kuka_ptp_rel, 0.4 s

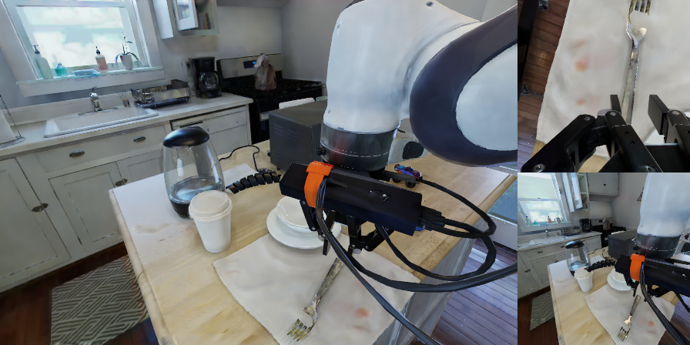R joints -2 8 25 -139 -6 149 100, 456 200 94, 3 2 -100, 95 32 3, 33. Camera 289 477 404, 71 -53 -46, -63 -78 -6

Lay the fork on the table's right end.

PTP_REL {A1 0.81, A2 2.24, A3 -0.19, A4 2.22, A5 -1.04, A6 -1.09, A7 3.79}
GRIP(33.9)
